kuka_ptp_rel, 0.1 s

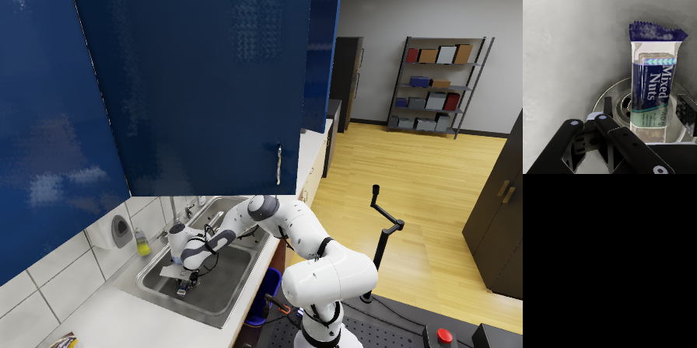R joints 126 -86 -129 -80 -76 127 94, 651 -155 -113, 1 2 -100, 97 22 1, 63. Camera -6 497 969, 33 -81 -48, -93 -37 0

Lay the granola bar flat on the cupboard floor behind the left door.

PTP_REL {A1 0.03, A2 0.06, A3 0.00, A4 0.02, A5 0.12, A6 -0.01, A7 -0.05}
GRIP(62.7)
